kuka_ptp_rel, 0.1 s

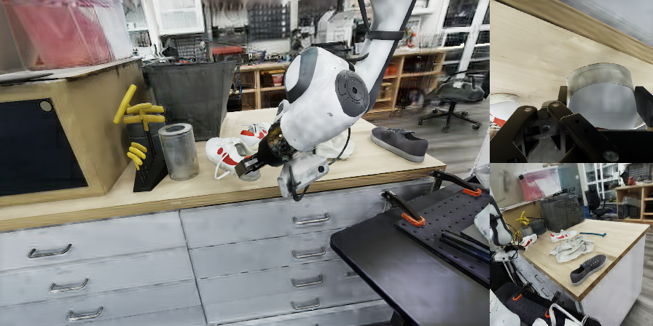R joints 1 23 43 -141 -129 139 143, 420 361 71, 72 17 -67, -22 97 1, 67. Camera -88 593 384, 81 -35 -47, -43 -90 -7

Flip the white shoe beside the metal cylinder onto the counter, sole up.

PTP_REL {A1 0.62, A2 -0.27, A3 -0.01, A4 -0.03, A5 0.77, A6 -1.13, A7 0.46}
GRIP(26.1)
